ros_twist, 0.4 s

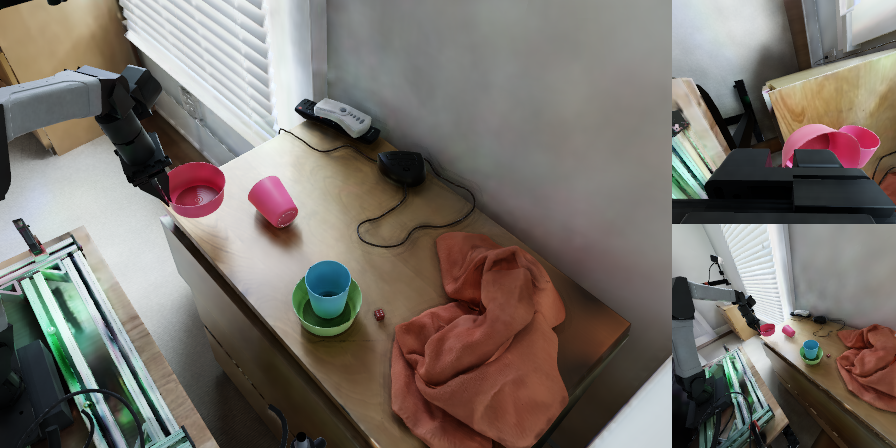R 355 189 94, 20 -1 -98, 97 -13 20, 3. Camera 236 -585 881, 34 55 -76, 85 -53 0

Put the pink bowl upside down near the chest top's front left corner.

twist: {linear: {x: -0.052, y: 0.035, z: -0.085}, angular: {x: -0.03, y: 0.07, z: 0.23}}
gripper: {position: 0.000}
